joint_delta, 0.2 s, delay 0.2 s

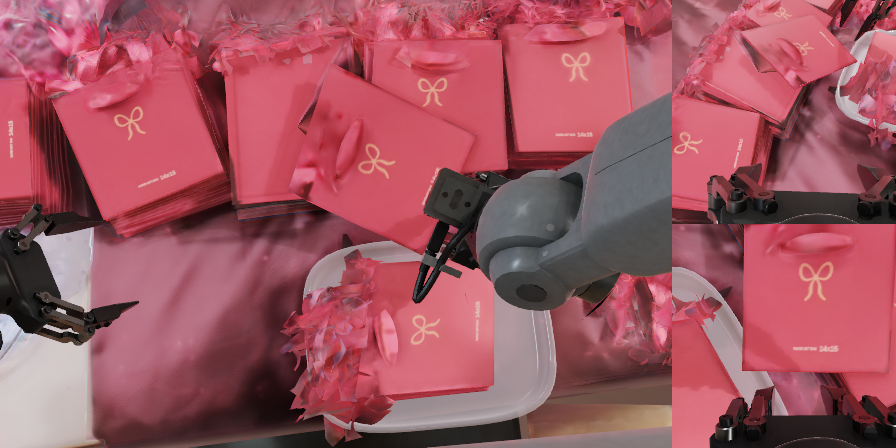R joints 49 64 -125 123 107 -18 33, 372 -140 76, 31 6 -95, 85 -46 25, 44. L joints 103 14 -30 -117 -54 0 21, 333 207 154, 26 -65 -72, -93 -36 0, 88. Camera 112 13 1066, 26 -2 -97, -9 -100 0

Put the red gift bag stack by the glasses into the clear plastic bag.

R482507502485496506501499 L500500500500500500500501
